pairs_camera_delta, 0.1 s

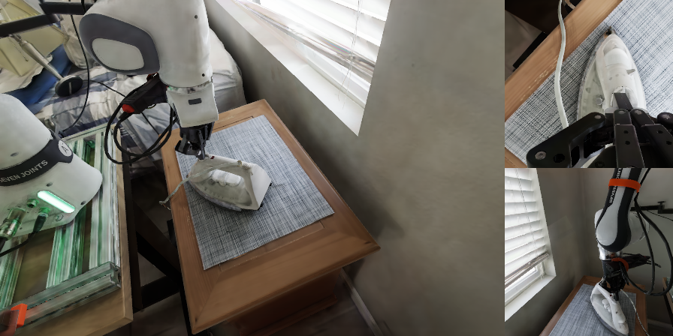R -124 -34 588, -5 59 81, 40 -73 56, 0. Camera 542, -14 -65 -75

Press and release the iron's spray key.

position x=+0 y=+0 z=+11 rotation rx=-0.1 ry=-0.2 rz=-0.3 grip=+1
